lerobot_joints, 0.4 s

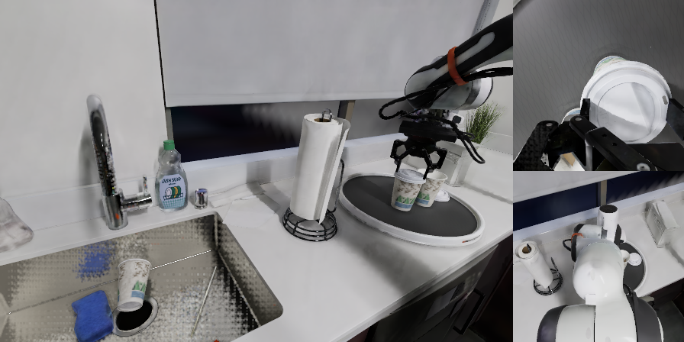R joints 2 23 -21 -103 10 125 36, 615 -186 142, 0 0 -100, 86 51 0, 70. Camera 125 554 450, 85 -35 -40, -37 -93 5
{"j1.pos": 2.1, "j2.pos": 22.7, "j3.pos": -21.3, "j4.pos": -103.4, "j5.pos": 9.7, "j6.pos": 124.7, "j7.pos": 36.0, "grip.pos": 84}

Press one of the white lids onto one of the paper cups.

{"j1.pos": 2.2, "j2.pos": 22.0, "j3.pos": -21.2, "j4.pos": -104.9, "j5.pos": 9.6, "j6.pos": 125.6, "j7.pos": 36.0, "grip.pos": 37}
